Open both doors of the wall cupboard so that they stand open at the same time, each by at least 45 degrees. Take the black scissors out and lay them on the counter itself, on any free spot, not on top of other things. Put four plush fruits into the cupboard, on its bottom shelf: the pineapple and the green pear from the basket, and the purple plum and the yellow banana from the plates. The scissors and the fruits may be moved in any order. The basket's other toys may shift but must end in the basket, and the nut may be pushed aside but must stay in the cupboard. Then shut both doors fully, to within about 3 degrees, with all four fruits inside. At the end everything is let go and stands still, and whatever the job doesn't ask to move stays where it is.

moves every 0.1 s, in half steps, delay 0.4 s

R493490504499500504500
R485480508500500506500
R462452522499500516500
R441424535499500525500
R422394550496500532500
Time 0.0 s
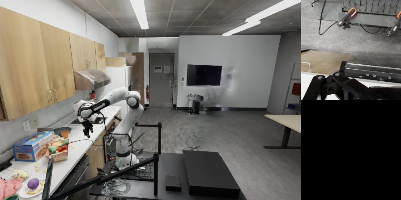C513 R356665574519597514505513401088e461571559

R413378559497498537500
R409372565498498541500
R409370566498496541500
R409372565499496539500
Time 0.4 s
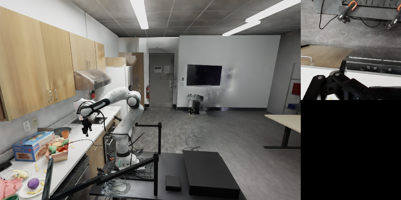C513 R351660575512598513503512401088e461571559

R410374563499496539500
R408374562499496539500
R407376560498496541500
R403376558498496541500
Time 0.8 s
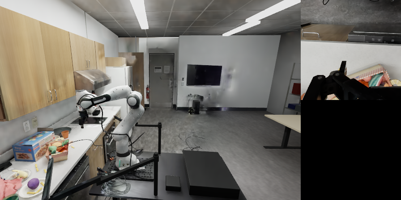C513 R336641584489599510500510401088e463572560

R401378558496496541500
R400378555497496539500
R398378555495496538500
R396378554497496539500
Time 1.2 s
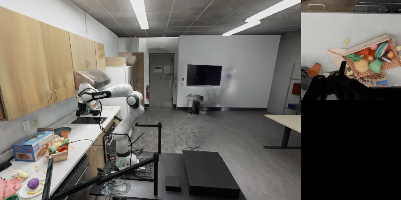C513 R323622593467594510498510401088e462571561

R394378554496494541500
R394378554497494539500
R394376554497494539500
R393374555497496539500
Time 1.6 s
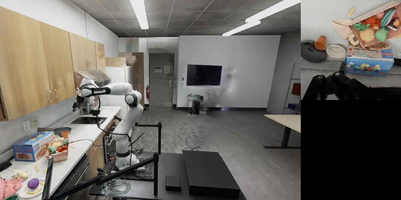C513 R310605601448585509495507400088e459570564

R393374555499496539500
R393374555499496539500
R393374557499496539500
R391372557499496537500
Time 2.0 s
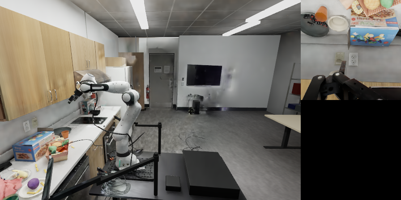C513 R299590607433574507495504400088e453568567

R390372559501496538500
R416406542503496526500
R442440526504498516500
R467466513504498507500
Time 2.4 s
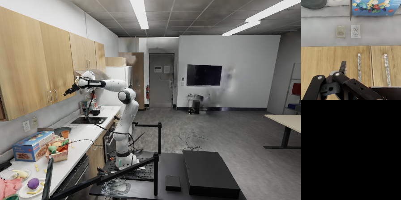C513 R286572615420559505494500400088e445567570

R479476506505498506500
R488482505505496504500
R492484506503496503500
R492488506
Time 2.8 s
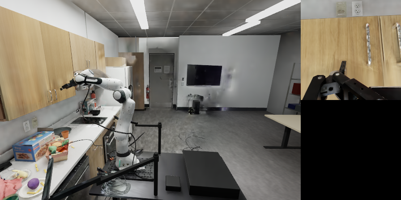C513 R276561621413549504494499400088e436566573

R493494504
R496498501
hold
hold
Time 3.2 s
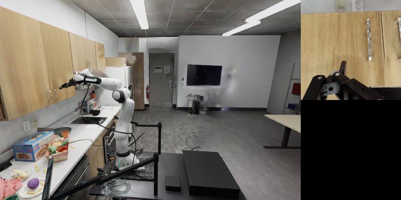C513 R274559621412547504495500400088e434565573

R502502499
R504502499
R504502499
R505502497
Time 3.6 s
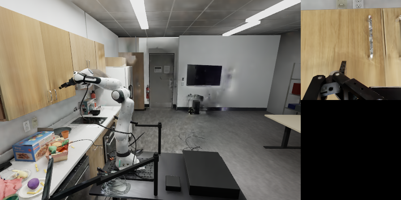C513 R273558621412547504496501400088e433565573

R503502497
R503502497
hold
hold
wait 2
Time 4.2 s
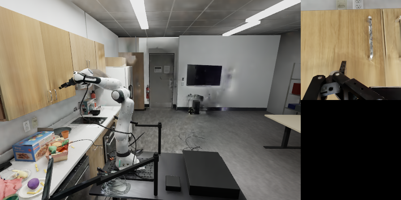C513 R273558621412547504496500400088e433565573

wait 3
R496510499500500500460
R489522497500500500460
R471546493500500500460
R457564491502500501461
R449568495502500501470
R443560502503502503480
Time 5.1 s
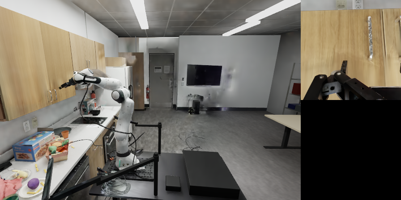C513 R273559621412547503496500400075e433565573

R446544507503502503491
R451532510503504503500
R457520512503504505500
R461512513505504506500
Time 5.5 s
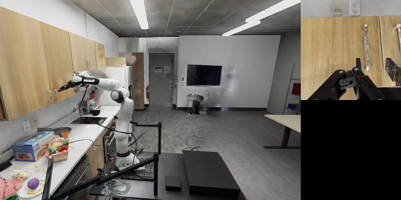C513 R268567619413549501498499400035e430565573

R464506514505504506500
R467504513505504504500
R467504513503504503500
R465504512503504505500
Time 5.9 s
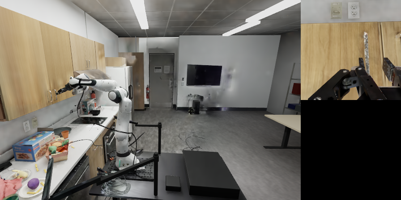C513 R264572618413549501498499400036e426565573

R467504513503504505500
R473500515505504504500
R476498516505504504500
R481494515505504504500
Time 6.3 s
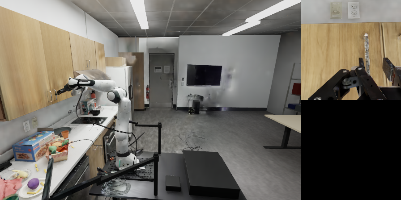C513 R261574618413549501498499400036e423566572

R483494514503504505500
R485496514503504505500
R485496514503504503500
R486498510
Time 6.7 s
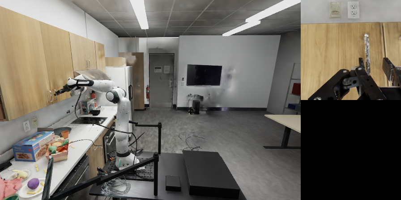C513 R259574618413549501498499400036e421566572

R489500507
R493500504
hold
hold
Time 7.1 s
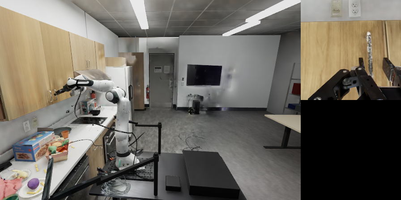C513 R258574619412548502497500400036e420566572

R504498499
R504498499
R504500499
R504500499
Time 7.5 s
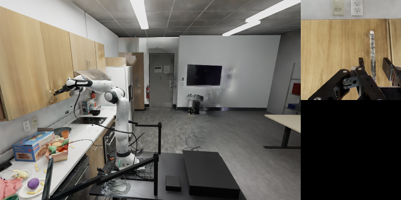C513 R257574620412548503497501400036e419566572

R505502497
R505502497
R505502497
R505502497
R505502497
R505502497
R505502497
R503502497
R503504497
R503504497
R503504497
R503504497
hold
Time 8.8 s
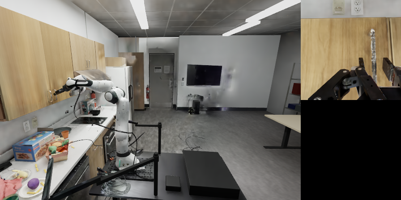C513 R257573620412547504497501400036e419566572

hold
R501500498500500500464
R501500498500500500464
R500500500500500500468
R500500500500500500477
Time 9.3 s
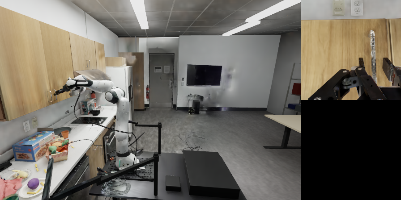C513 R257574620412548503497501400036e420566572

R499500502500500500488
R498500499500500500491
R498500499500500500491
R498500499500500500491
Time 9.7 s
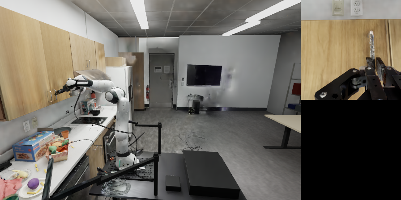C513 R258574620412548503497501400009e420566572

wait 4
R512500502
R527500502500498500491
R555500506500494500491
R583500510500492500491
R595500512500490500491
R609500518502490501491
R614500522502488501491
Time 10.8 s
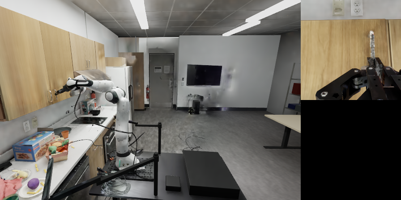C513 R259574620412548503497501400009e422566572

R617500527501488502491
R595498525501490502491
R593498530501492502491
R592498534503492503491
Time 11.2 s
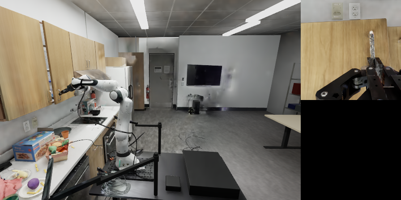C513 R271574621412548499501500400009e432566574

R597498540504490501491
R581498535504492501491
R584498540503492503491
R586498547503492503491
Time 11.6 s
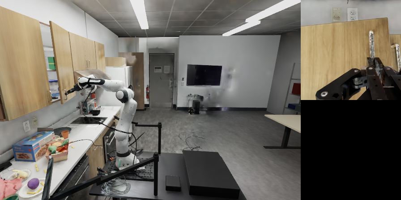C513 R284574624412548495505499400009e444567576

R591498551503490503491
R576498546503492503491
R576498552503492503491
R577498557503492503491
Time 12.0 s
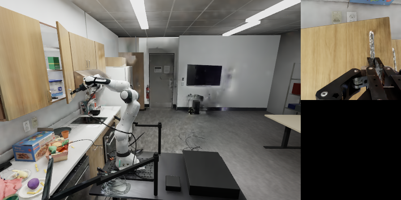C513 R295574628413548491509499400009e453569577

R581498562504492501491
R567498556504494501491
R569498561504494501491
R568498566504492501491
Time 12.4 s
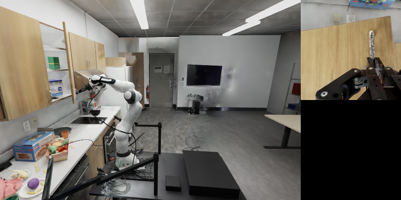C513 R306574634413548487514499401009e460572578

R572498572502490501491
R558498564502492499491
R557498567502492499491
R556498571504492499491
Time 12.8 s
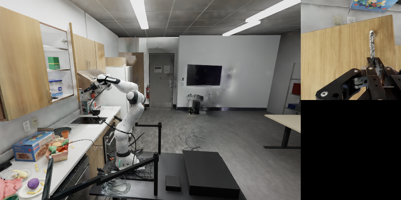C513 R316574640413547485517499401009e465574580

R555498575504490499491
R546498568504492499491
R542498567502492499491
R533498562502494499491
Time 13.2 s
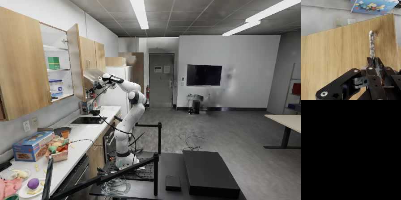C513 R326574649414547482520499402009e467576582

R529498557504494499491
R524498553504494499491
R519498548
R514498544
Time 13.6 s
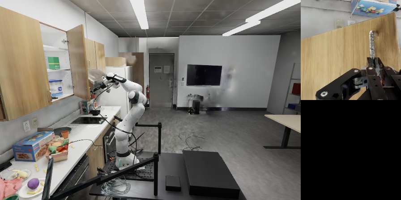C513 R333574656414546478524499403009e468577585

R513498539
R511498539
R511498539503498497491
R511498539
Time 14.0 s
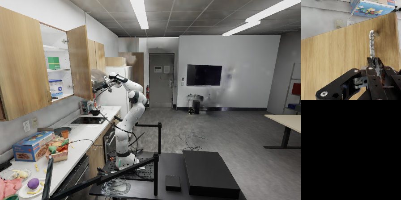C513 R336574660414546476527499404009e468578588

R510498536
R505498531
R503500526
R501500523
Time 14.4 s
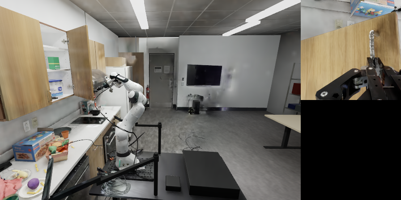C513 R338574663415546475528499404009e467578589

R499500523
R500498521
R497498518
R493498515
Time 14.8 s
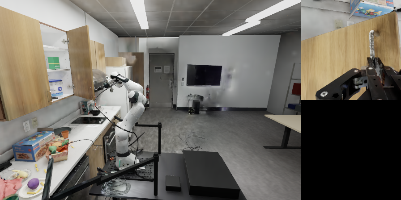C513 R339574664415546474529499404009e467579591

R491498510
R489498507
R489498507
R488498507
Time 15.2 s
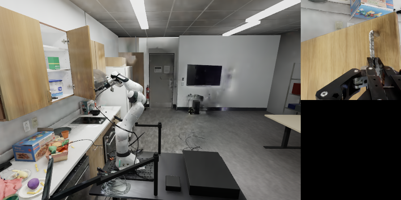C513 R340574666416547474529499404009e466578591

R488498507
R488498505501502502522
R488498505501502502522
R488498505501502502521
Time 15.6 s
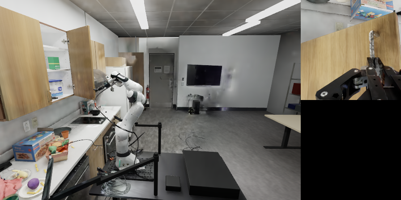C513 R340574666416548474529499404009e465578591

R489496501503502505512
R494494498
R499494496
R502496492
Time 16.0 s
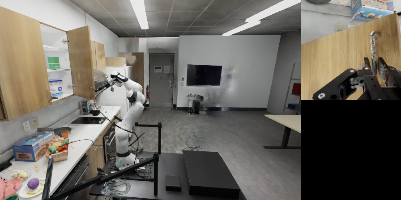C513 R340574667416549475528499404024e464577591

R503496490
R503498489
R503498489
R503500490
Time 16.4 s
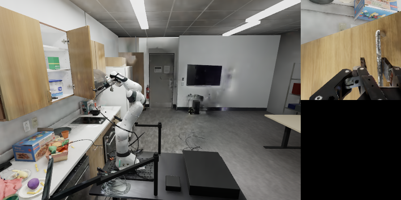C513 R338574668416549477527501404031e463577591

R502502494
R514502502
R527500508
R554496502
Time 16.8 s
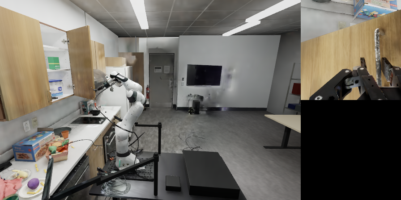C513 R339573667415547476528501404031e464578591

R578494490499502498500
R581496483
R576498456499502496500
R566504434500504494500
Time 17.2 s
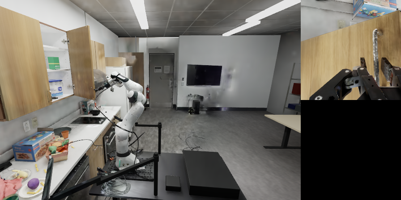C513 R341573668414546476527501404031e467579590

R559508415498506493500
R544510430496506493500
R518512428495508494500
R493514425495510494500
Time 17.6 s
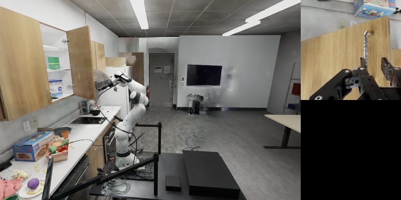C513 R352571664413545478526503403031e473581584

R476516415495514494500
R479516437495512494500
R465516450495512494500
R451516460493512496500
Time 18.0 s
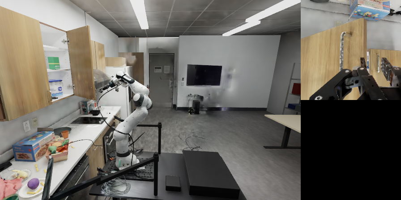C513 R356570652413545480524504403031e480583575

R433514459493512496500
R443512468493510496500
R437510466493510496500
R432508469493512496500
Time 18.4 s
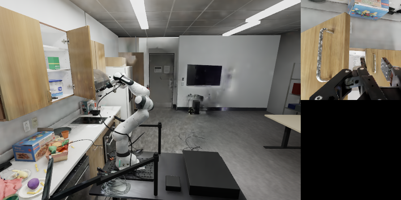C513 R351571642413546483521504402031e483584569

R420506467492512498500
R430506475491510495500
R426508475491510495500
R422506476490512497500
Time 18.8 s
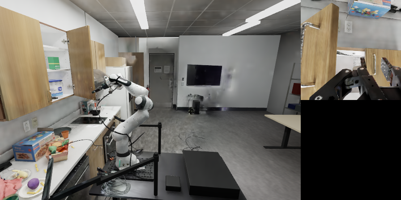C513 R343572636413546486518504402031e482584568

R411504469492512498500
R426504475492510498500
R423506472492510498500
R418504473490510497500
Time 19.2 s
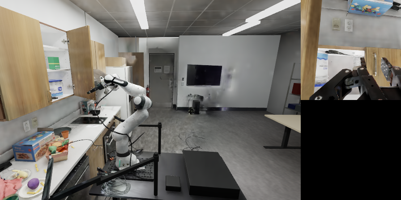C513 R332572629412546489514504401031e479581567

R412504467490510497500
R424504475490508497500
R420504474492510498500
R416504473492510498500
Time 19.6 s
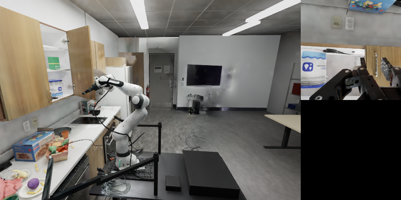C513 R323572624412546492511505401031e475578567

R408502466492510498500
R422502474492508498500
R418500473490510497500
R414498474490510497500
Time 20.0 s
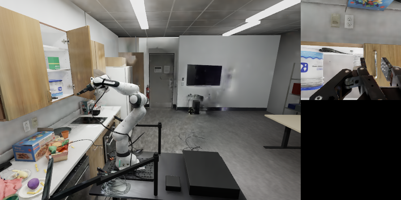C513 R311573618412546495508504400031e469575567

R403494469492510498500
R415494476492508498500
R411494477492510498500
R406494478492510498500
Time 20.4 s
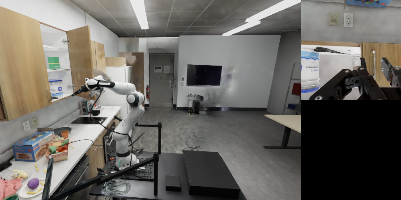C513 R303574612412547497505504400031e464572566

R397494473492512498500
R412496482494510498500
R406498492495510496500
R399498501495510496500
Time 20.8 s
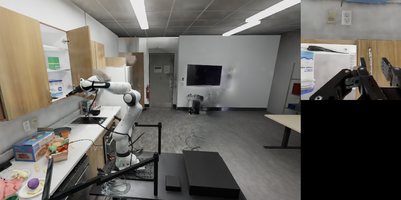C513 R293574606411546499503504400031e457569565

R394496504495510496500
R404496506495508496500
R409496512495508496500
R417496519497506497500
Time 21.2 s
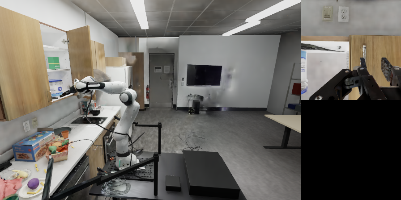C513 R281574600411546501500503400031e447567565

R423494520497506497500
R432496519497506497500
R438496517497506497500
R445496515496506499500
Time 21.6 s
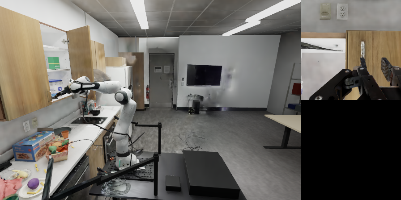C513 R270574598411546502499502400031e438565565

R452496515496506499500
R454498515494506498500
R456498514495504496500
R456498514495504496500
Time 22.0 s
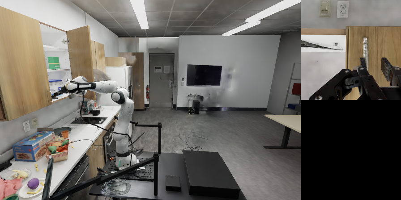C513 R265574599411546502499503400031e432565566

R461500513495504496500
R467500513495504496500
R474502511495504496500
R478500510495504496500
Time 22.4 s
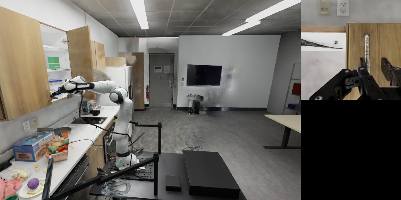C513 R261574599411546503498503400031e428565566

R480500511495504496500
R480500511495504496500
R483504509
R487506509
